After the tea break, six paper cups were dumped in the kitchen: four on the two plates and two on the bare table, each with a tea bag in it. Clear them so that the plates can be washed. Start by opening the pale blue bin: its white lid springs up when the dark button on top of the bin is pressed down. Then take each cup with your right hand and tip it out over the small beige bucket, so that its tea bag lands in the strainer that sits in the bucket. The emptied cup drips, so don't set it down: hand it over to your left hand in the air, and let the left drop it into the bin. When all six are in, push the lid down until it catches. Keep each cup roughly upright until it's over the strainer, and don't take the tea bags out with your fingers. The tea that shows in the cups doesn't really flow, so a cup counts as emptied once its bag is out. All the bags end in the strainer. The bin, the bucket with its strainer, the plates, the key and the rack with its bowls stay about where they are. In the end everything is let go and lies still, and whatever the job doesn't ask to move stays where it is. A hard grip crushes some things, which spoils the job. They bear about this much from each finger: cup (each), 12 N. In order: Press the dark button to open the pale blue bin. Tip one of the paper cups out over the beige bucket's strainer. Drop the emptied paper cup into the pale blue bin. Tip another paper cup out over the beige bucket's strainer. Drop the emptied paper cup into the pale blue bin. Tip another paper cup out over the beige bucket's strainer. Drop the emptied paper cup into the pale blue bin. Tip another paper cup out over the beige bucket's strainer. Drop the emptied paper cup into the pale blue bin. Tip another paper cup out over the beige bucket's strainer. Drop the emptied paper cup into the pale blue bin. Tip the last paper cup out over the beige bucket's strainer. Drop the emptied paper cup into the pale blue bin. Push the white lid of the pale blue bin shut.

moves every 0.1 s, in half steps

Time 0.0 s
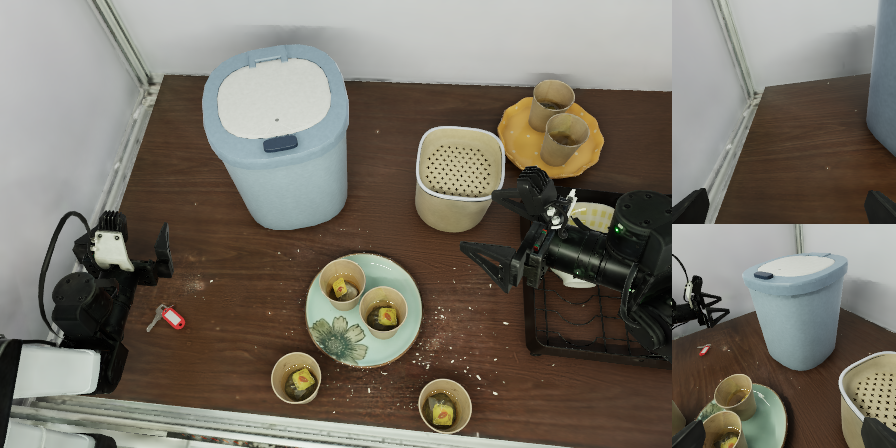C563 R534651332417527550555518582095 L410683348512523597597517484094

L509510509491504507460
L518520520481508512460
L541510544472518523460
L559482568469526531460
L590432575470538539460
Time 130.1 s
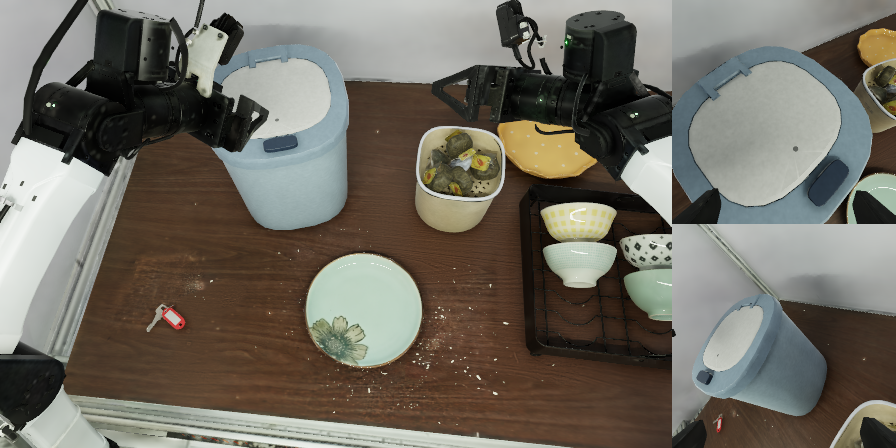C563 R530639377423538551562562547094 L465632364549571551576494436080

hold
hold
hold
hold
hold
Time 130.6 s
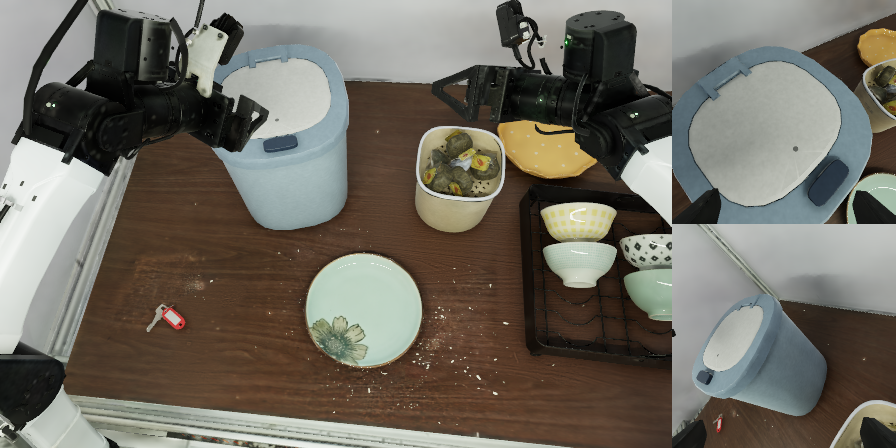C563 R530639377423538551562562547094 L465632364549571551576494436080

done
